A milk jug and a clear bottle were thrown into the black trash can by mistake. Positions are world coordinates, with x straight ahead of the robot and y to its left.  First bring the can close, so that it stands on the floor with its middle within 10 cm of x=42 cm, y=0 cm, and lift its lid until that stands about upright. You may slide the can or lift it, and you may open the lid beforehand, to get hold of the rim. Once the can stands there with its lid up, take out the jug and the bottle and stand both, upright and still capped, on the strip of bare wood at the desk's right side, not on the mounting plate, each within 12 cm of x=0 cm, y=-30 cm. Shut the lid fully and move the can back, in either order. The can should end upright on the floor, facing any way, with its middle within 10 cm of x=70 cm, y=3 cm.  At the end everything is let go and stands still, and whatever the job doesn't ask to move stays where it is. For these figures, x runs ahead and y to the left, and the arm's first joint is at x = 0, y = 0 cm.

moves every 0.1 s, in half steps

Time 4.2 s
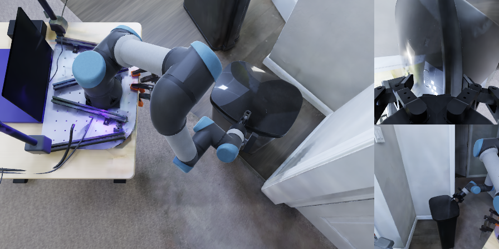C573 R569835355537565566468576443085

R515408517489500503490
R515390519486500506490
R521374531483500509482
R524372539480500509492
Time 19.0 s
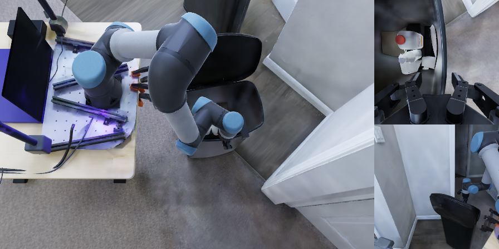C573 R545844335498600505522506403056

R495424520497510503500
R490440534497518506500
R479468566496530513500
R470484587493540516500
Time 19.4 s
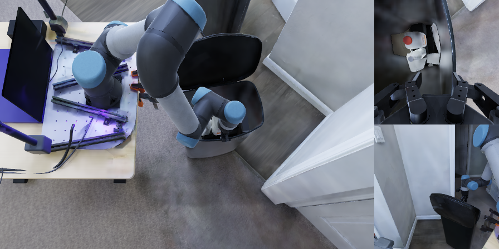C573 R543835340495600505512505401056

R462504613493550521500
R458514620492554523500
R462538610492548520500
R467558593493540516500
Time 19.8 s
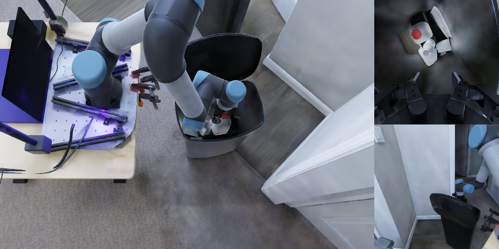C573 R536838361482598504479500402056

R478590567497526511500
R484610551499518507500
R491630533499506504500
R494634524
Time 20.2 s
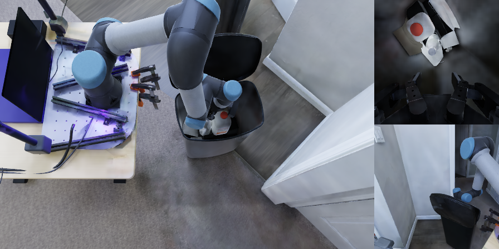C573 R532860371477597504467496406056

R498624517
R498610514
R499578510
R499554507
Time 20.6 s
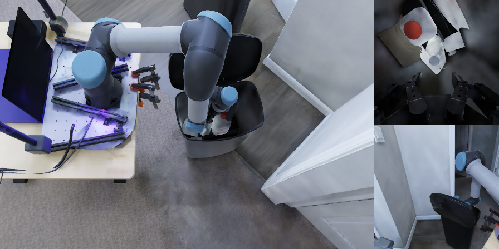C573 R531877373477597504467496406056

R500522506
R502510504
hold
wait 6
R499512501500502500500
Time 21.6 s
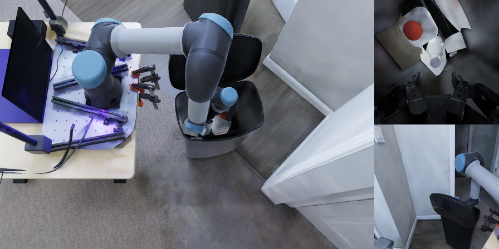C573 R532880374477597504467496406056

R499524501
R499548501500504497500
R500562500
R499566501500504497500
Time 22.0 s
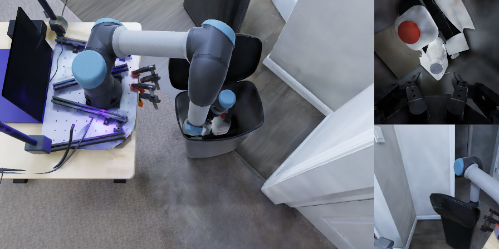C573 R531889374478597505465497406056

R500560500
R500548500
R500542500
R499532499
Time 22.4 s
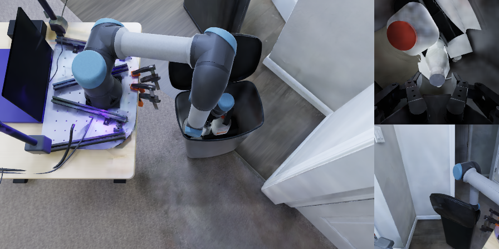C573 R531897374479598505464497407056

R499530499
R499518499499500499460
R501508499499500499460
R501500499500500500460
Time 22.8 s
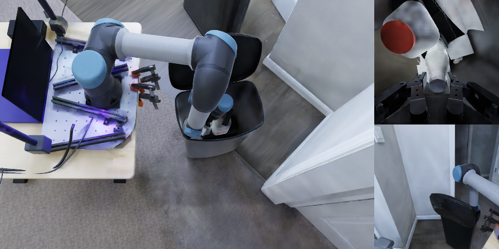C573 R531901374479598504464497407034

R499500499500500500461
R499500499500500500472
R499500499500500500472
R499500499500500500472
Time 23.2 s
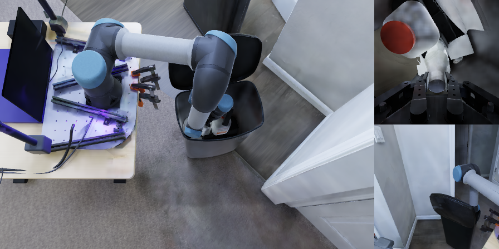C573 R531901374479598505464497407029

hold
hold
hold
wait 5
R500486500
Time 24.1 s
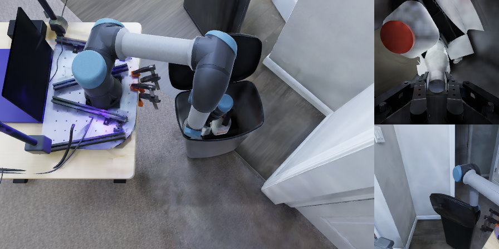C573 R531900374479598505464497407029

R500470500
R501446499
R504430498
R504410498
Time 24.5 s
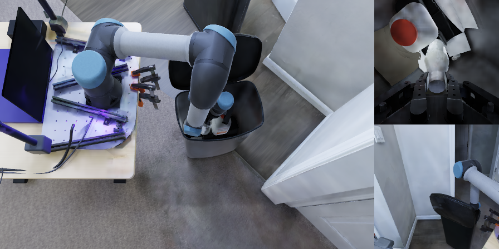C573 R531891374479598505464497407029

R506400497
R507376496
R508360491
R510346490
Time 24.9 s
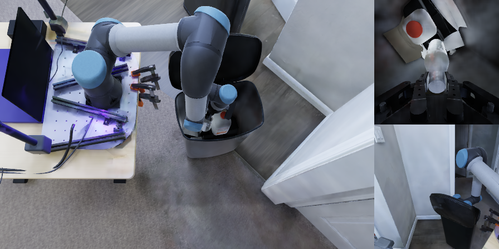C573 R531869373479598505464497407029

R508346488
R508344488
R507344487
R508344488
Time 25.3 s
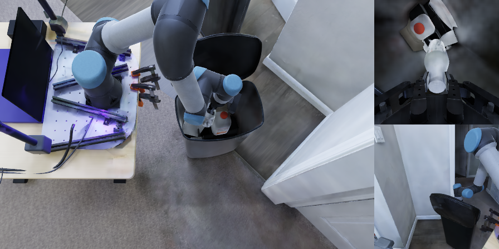C573 R531841371479598505464497407029

R507344490
R507346490
R505344489
R501346484499502499490
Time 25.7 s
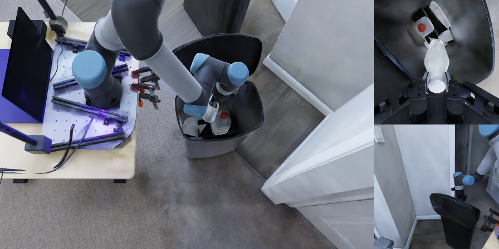C573 R532814370478598505464497407029

R499344480
R492348470499506499490
R486350462501508499490
R475356448500514497490
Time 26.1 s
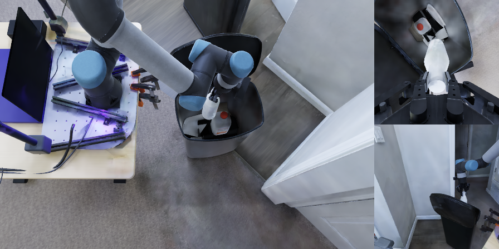C573 R529787364478597506460497408029

R467362439500516497490
R458372425499518499490
R453380416499520499490
R442394407499524499490
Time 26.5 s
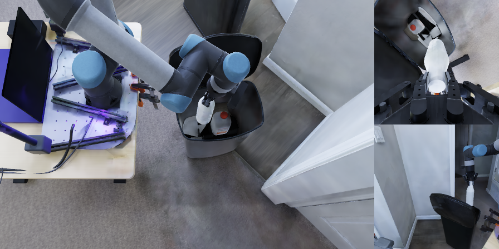C573 R521765350479598508450496414029

R437402401499528499490
R429414394499528499490
R426420392499530499490
R425428390499530499490
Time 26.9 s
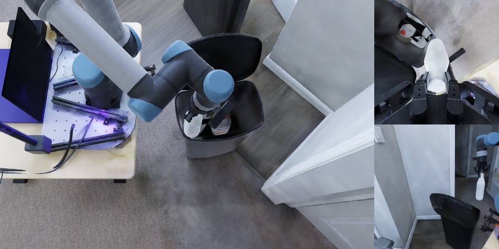C573 R508750331481598512435496425029

R424428389499532499490
R415434395499530499490
R405438399499532499490
R392446414499532499490
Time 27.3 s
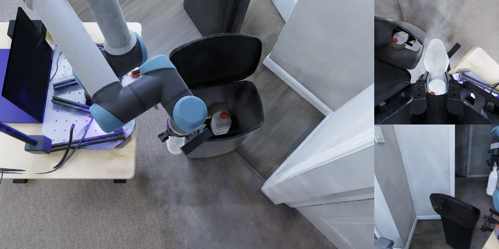C573 R494740314484598515422496437029

R381452422499532499490
R368466441499530499490
R362476451499530499490
R355486470499528499490
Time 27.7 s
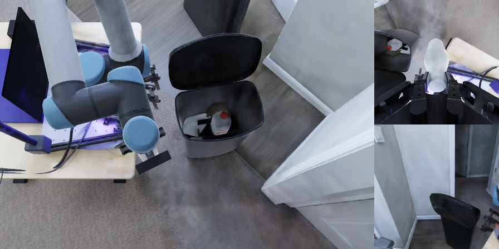C573 R468734301488598518410497456029

R352494481499526499490
R350500490500524500490
R350502493500524500490
R351502494500526500490
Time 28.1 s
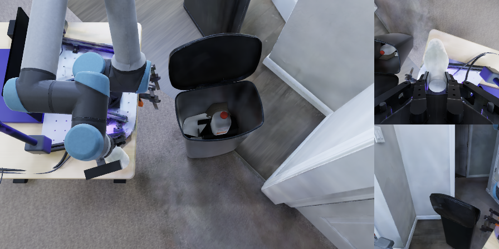C573 R440734298491598519404497471029

R351504494497526500490
R370512495497522500490
R387520494499516501490
R426526496500508500490
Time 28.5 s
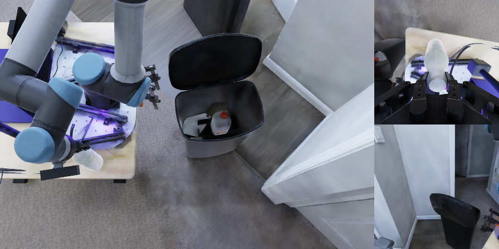C573 R419736297494598519402497483029

R449528498
R480518501
R493508502
hold
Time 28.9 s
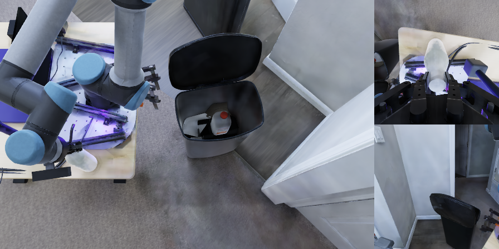C573 R412740297494598520401497484029

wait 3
R501508501
R501518501
R500526503
R500528503
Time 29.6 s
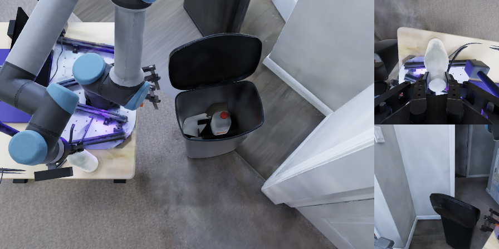C573 R413743298494598519401497484029

R500518503500502500540
R500508500500502500540
R500502500501500499539
R500508500501500499531
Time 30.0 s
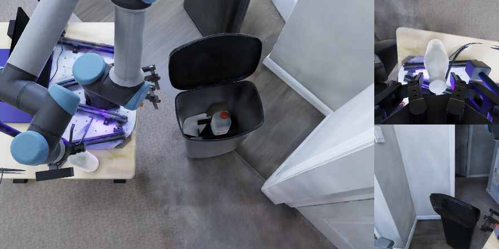C573 R412744298494598519401497485057

R500502500500500500518
R501502501500500500505
hold
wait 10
R500482500
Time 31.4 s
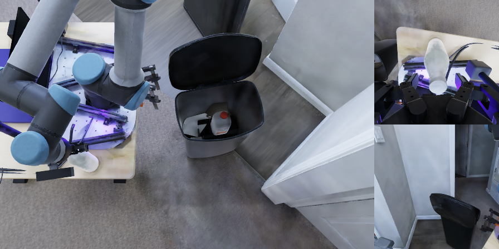C573 R413744298494598520401497484068

R500466500
R506440500
R511428500
R537438505497502500500
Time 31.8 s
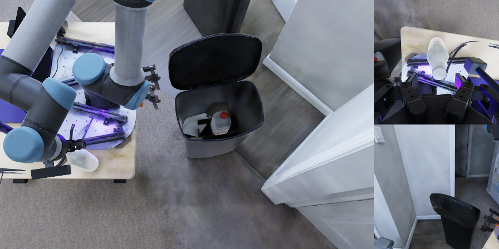C573 R414734298494598520401497485068

R560460507
R599484514496502502500
R622494517494502500500
R643500520494502500500
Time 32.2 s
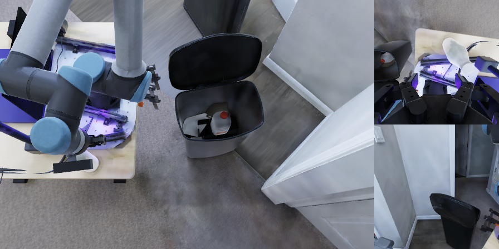C573 R429731300494598517401497486068

R649500520496504499500
R651504524494502500500
R649508526
R647516534494498500500
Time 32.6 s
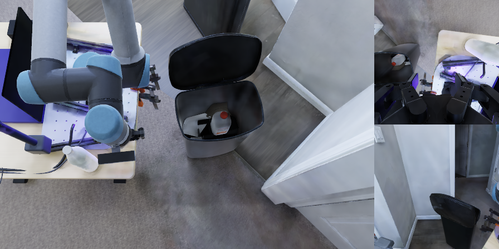C573 R460733305495599514401496487068

R645524539496496499500
R640534547496490499500
R634542553497488500500
R626554565499484501500
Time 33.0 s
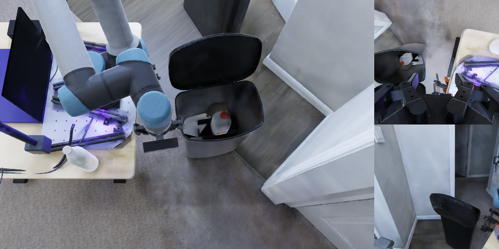C573 R485739314495599511402497482068

R621562570500482500500
R611572578500478500500
R605578581500476500500
R598582585500474500500
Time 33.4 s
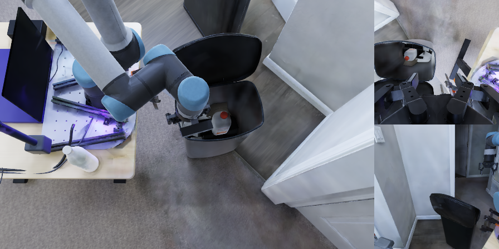C573 R506752328493599509405497468068

R597584584500474500500
R596584585500474500500
R596586585501474501500
R594586587501474501500
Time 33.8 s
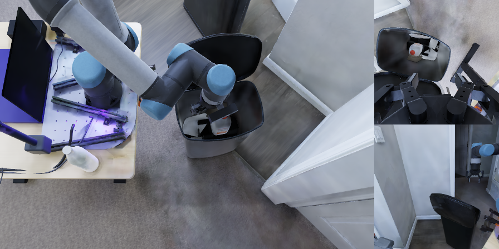C573 R523767344492599508412497453068

R596586585501474501500
R593590582500474500500
R587596580500474500500
R578608574500478500500
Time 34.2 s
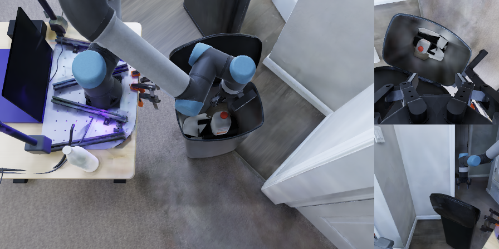C573 R538781357491599507420497440068

R573616569500480500500
R561628561500484500500
R552632555500486500500
R539642546499488501500
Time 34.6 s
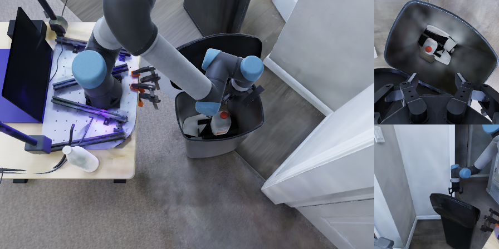C573 R549804369490599506427497432068

R532646539499490501500
R518652528
R509652522
R500654517
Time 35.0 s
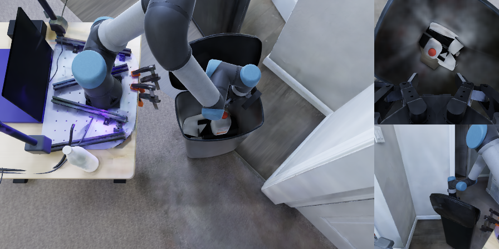C573 R554834375490599505430496429068

R499654516
R498654514
R498654514
R498644514
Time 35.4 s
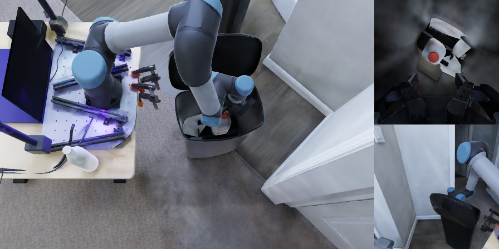C573 R553862377490599505430496429068

R498632514
R497596511
R499568507
R497532503
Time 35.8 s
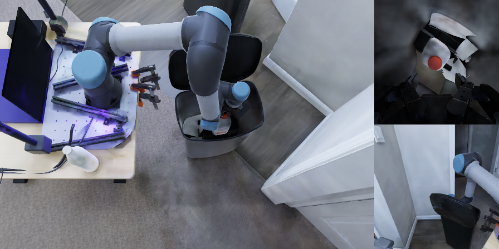C573 R553878379490599505430496429068

R499516501
R499504501
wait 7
R499512501
R499524501
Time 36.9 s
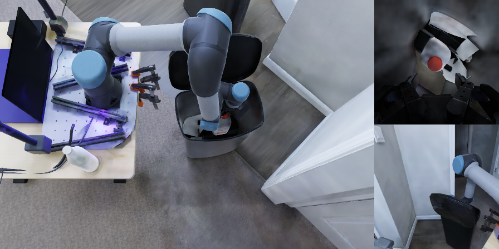C573 R553880379489599505430496429068

R500548503
R500562503501502501500
R500568503
R499560501
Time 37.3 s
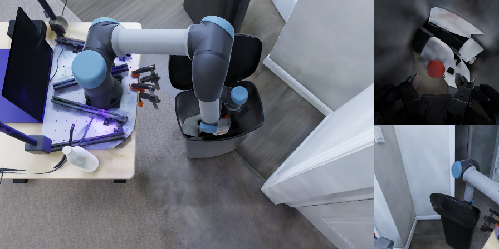C573 R553889380489599506429496429068

R500548500
R500540500
R501532499
R501530499
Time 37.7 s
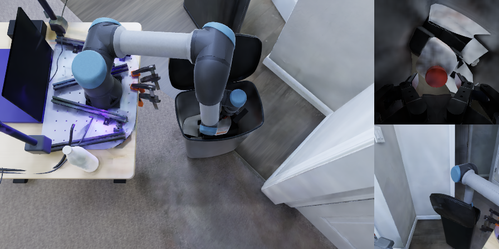C573 R553898380489599506429496429068

R501518499501500499460
R501508499501500499460
R501500499500500500460
R500500497500500500460
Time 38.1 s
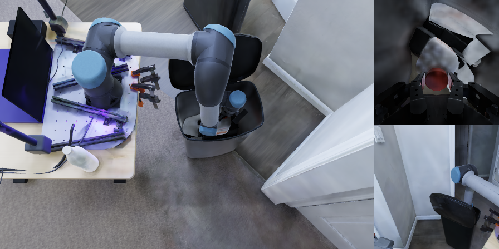C573 R553900380489599506429497429041

R499500499500500500460
R499498499500500500460
R500500500500500500460
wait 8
R499484499
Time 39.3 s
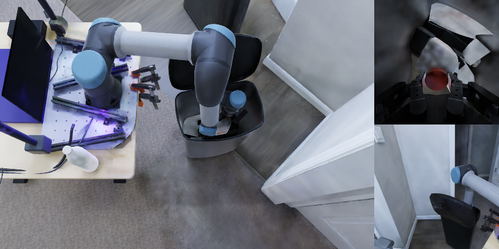C573 R553900380489599507429497429041

R499468499
R500444500
R504430498500500500463
R506408497499500499463
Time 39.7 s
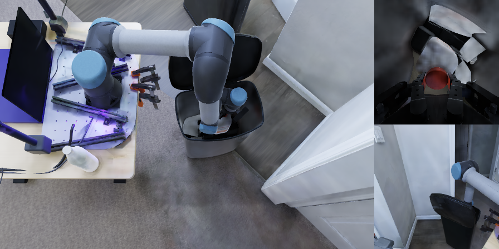C573 R552890380488599507429497429038

R504396496499500499463
R505370491
R507354490
R510342487
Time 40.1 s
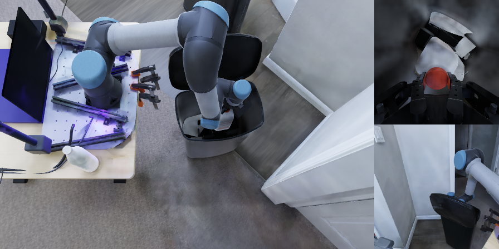C573 R552868379488599506429496429038

R507342487
R508340486
R505340486
R505340486
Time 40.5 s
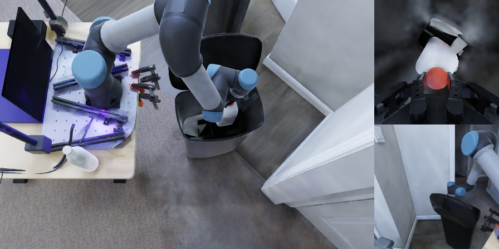C573 R553840377488599506429496429038

R505342486
R505342486
R504342484
R499342480
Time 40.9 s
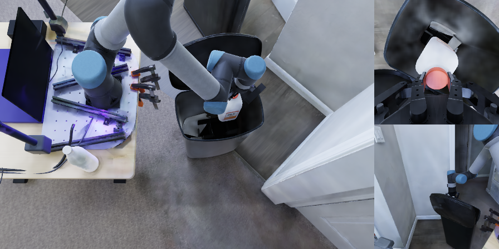C573 R553812375488599506429496429038

R495342476
R484344465
R476348455500502497490
R462358442
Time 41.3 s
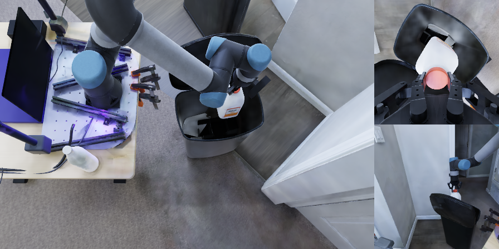C573 R550785369489599507429497430038

R453366433500504497490
R437380421
R427390414499504499490
R416408406499504499490
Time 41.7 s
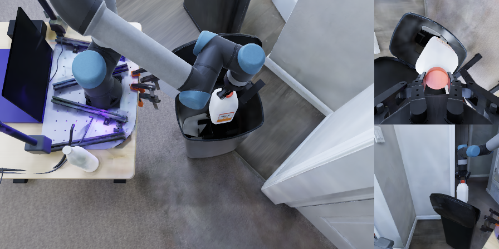C573 R540766357489599507428497431038

R411420402499506499490
R404432395501506499490
R401438395
R400444394500504497490
